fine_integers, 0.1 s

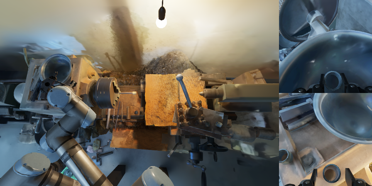R 701 326 344, 27 47 -84, 86 -50 0, 50. L 473 602 -116, 31 45 -84, 82 -57 0, 29. Camera 521 -160 1051, 24 11 -97, 3 -99 -11
70084,32592,34366,-24027,-13807,-7072,4960,47331,60196,-11551,-24675,-12889,-7311,2879

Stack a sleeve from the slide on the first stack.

68912,28337,37223,-24337,-12346,-6860,4994,47394,59840,-7678,-24877,-12632,-7336,12
